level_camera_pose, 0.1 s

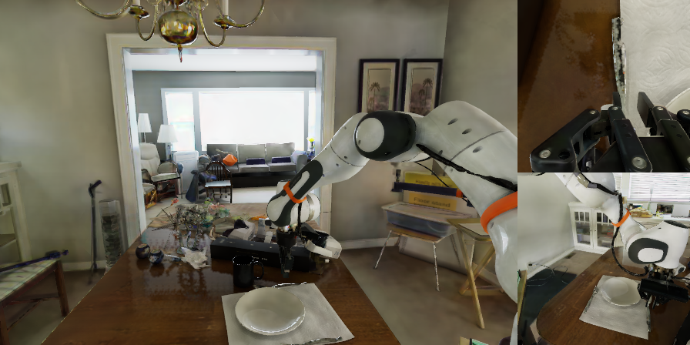R 93 550 926, -3 100 -5, 14 -4 -99, 25. Camera 611, 0 18 98, 100 1 0
R523637481497600495514496401025

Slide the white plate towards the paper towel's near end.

R528634474483595474489472405025
